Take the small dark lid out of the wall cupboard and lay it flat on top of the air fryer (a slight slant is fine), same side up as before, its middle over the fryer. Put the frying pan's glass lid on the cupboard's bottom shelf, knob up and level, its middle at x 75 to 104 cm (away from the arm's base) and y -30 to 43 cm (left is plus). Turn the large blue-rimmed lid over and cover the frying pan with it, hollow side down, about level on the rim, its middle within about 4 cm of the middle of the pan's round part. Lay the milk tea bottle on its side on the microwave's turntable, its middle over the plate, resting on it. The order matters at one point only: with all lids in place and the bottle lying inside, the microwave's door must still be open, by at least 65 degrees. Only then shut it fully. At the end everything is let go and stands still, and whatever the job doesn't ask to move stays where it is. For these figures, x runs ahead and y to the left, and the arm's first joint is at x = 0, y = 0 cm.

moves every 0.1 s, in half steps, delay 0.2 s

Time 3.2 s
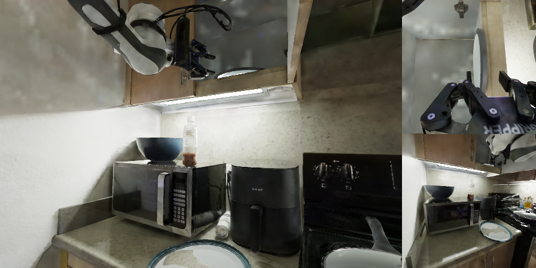C496 R516420427586501550500600500055e432429282

hold
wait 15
R511504505502502497500
R522502511506502495500
R546502525511500491500
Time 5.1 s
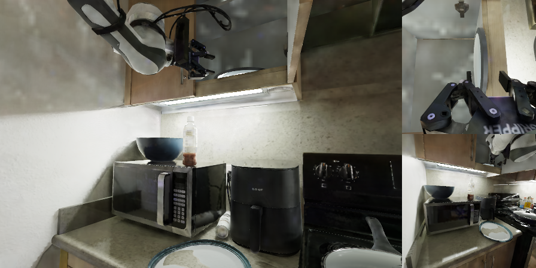C496 R516419428586500550500600500055e432429282

R567504540518500488500
R582506554521500488500
R588504566524498487500
R575498563521498491500
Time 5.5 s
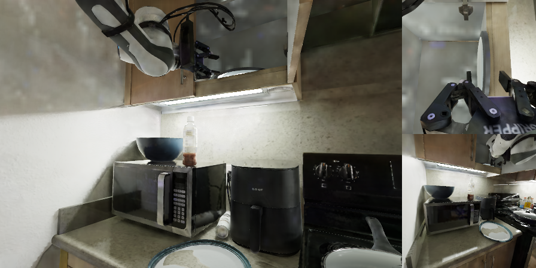C496 R521420428587493549507600504055e434429285

R560492557517498493500
R535488544512500497500
R518486533510500497500
R507486525508500499460
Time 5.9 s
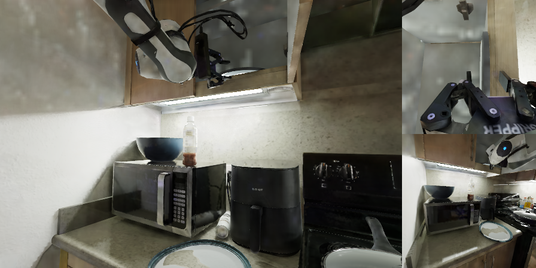C496 R532422433586485549512599511055e440429291

R503488520507500500460
R502490518507500500460
R504492518506500499460
R503496517504500501466
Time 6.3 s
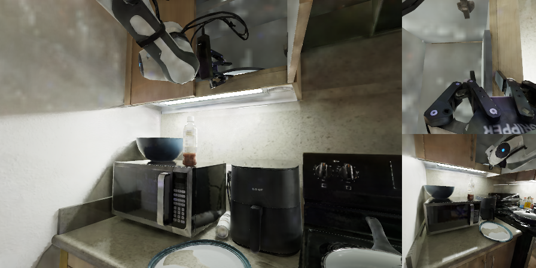C496 R533421435586483549512598512038e441429293

R505498513503500500476
R503498510503500500485
R499498504500500500489
R497496500500500500489
